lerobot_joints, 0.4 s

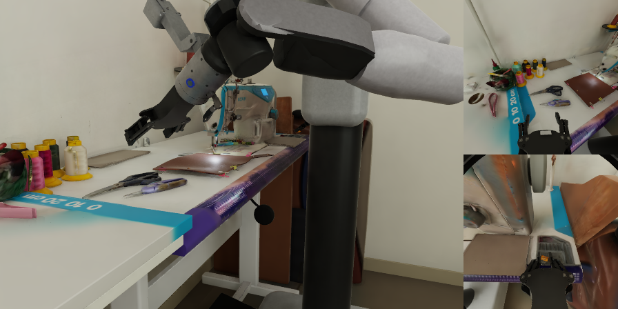R joints 35 104 -118 -87 97 -44 20, 211 -595 32, 78 1 -62, 1 -100 0, 20. L joints 45 17 -58 -118 -14 26 -69, 257 424 135, 75 -32 -58, -38 -93 3, 70. Camera -122 987 224, 37 -91 -19, -93 -37 0
{"right_j1.pos": 35.0, "right_j2.pos": 104.3, "right_j3.pos": -117.6, "right_j4.pos": -87.0, "right_j5.pos": 97.5, "right_j6.pos": -44.2, "right_j7.pos": 20.4, "right_grip.pos": 28, "left_j1.pos": 45.1, "left_j2.pos": 16.9, "left_j3.pos": -57.6, "left_j4.pos": -118.1, "left_j5.pos": -14.0, "left_j6.pos": 25.6, "left_j7.pos": -68.9, "left_grip.pos": 100}

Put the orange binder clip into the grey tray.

{"right_j1.pos": 36.0, "right_j2.pos": 101.7, "right_j3.pos": -116.7, "right_j4.pos": -82.2, "right_j5.pos": 99.0, "right_j6.pos": -40.6, "right_j7.pos": 22.2, "right_grip.pos": 0, "left_j1.pos": 45.1, "left_j2.pos": 16.9, "left_j3.pos": -57.6, "left_j4.pos": -118.1, "left_j5.pos": -14.0, "left_j6.pos": 25.6, "left_j7.pos": -68.9, "left_grip.pos": 100}
